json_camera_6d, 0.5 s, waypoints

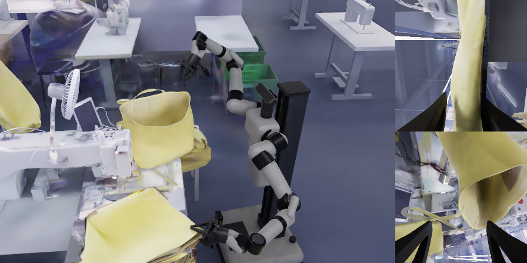R -74 -265 1755, -50 85 13, 33 33 -88, 59. L -18 385 1349, -98 -14 12, -5 82 56, 32. Base. Camera 1517, 0 -83 -56
{"right": {"position": [-0.074, -0.265, 1.755], "rotation": [0.798, 0.402, 0.449, 0.331, 0.331, -0.884], "gripper": 0.059}, "left": {"position": [-0.018, 0.385, 1.349], "rotation": [0.175, -0.549, 0.817, -0.052, 0.824, 0.565], "gripper": 0.032}, "base": [0.000, 0.000, 0.000]}

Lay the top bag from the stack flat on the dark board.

{"right": {"position": [-0.074, -0.265, 1.755], "rotation": [0.798, 0.403, 0.448, 0.330, 0.330, -0.884], "gripper": 0.060}, "left": {"position": [-0.011, 0.392, 1.352], "rotation": [0.176, -0.552, 0.815, -0.035, 0.824, 0.566], "gripper": 0.048}, "base": [0.000, 0.000, 0.000]}
